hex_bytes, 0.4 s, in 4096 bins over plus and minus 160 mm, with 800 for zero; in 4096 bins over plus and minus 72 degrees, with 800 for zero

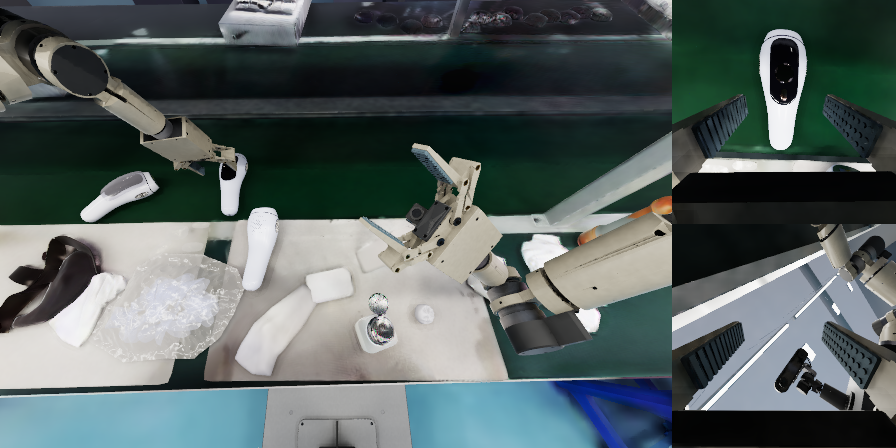R 52 175 130, -72 -68 12, -57 49 -66, 76. L -295 449 385, 4 95 32, 99 -8 11, 75. Base. Head 0 63. Camera 527, 0 89 46, 100 0 0

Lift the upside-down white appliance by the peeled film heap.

8008008008008008000007A58217E47D87E07D00197FF8007FE800800
